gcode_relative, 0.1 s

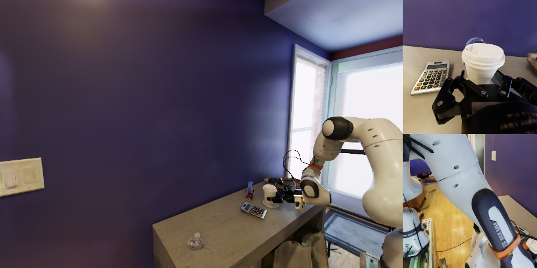R 550 -346 57, 95 4 -32, 4 -100 0, 88. Camera 135 740 636, 70 -71 -13, -71 -70 -1

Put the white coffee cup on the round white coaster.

G91 G1 X-10.5 Y-0.6 Z2.5 A0.0 B0.0 C0.0 S88.0
